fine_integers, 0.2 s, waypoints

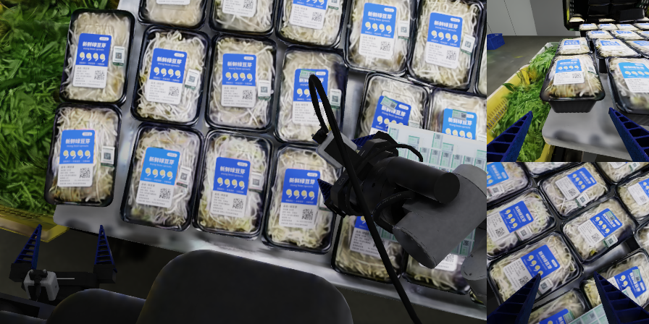R 339 -120 164, 30 46 -83, 90 -42 9, 75. L 143 290 89, 95 20 -24, 20 -98 0, 103. Camera 143 -12 1122, 17 4 -98, 21 -98 0
33896,-12043,16353,-23418,-15380,-7673,7457,14256,28963,8870,-23702,-2424,-18520,10340

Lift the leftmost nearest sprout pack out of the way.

33236,-10885,15974,-23032,-16008,-7326,7476,14357,28950,7391,-23481,-2575,-18622,10340
